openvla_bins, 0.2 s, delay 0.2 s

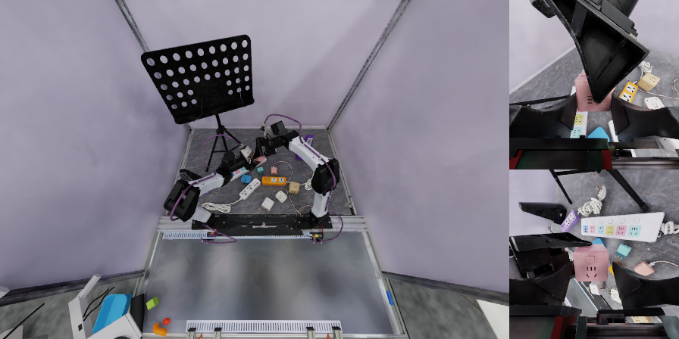R 28 -84 890, -72 20 67, 65 -13 75, 85. L 5 -67 892, 81 -43 39, 57 74 -36, 60. Camera 941, -1 -48 -88

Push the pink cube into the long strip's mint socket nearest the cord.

128 128 128 128 128 128 241 128 126 127 129 128 128 131
